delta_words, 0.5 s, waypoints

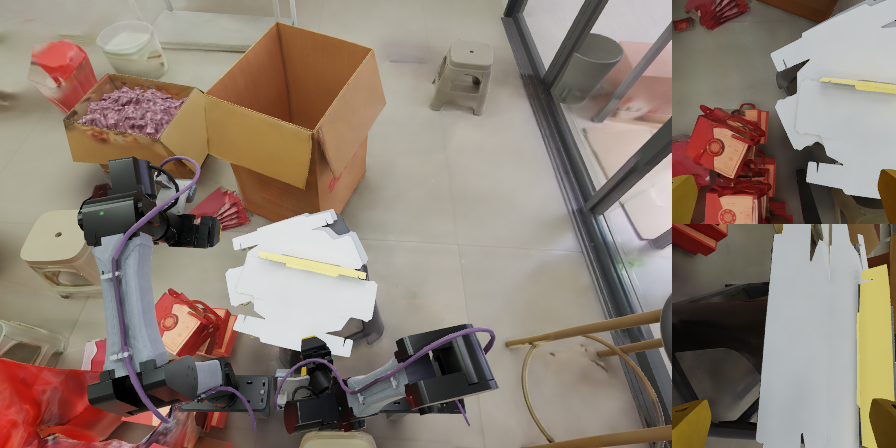R -83 893 190, -43 53 73, 5 -79 61, 79. L -314 626 385, 4 89 45, 100 0 -7, 92. Camera 1435, -1 84 54, 100 1 0

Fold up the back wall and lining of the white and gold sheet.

R right 2 down 8 away 2 tipaway 7 cw 3 tipleft 1 open 1 L right 0 open 1
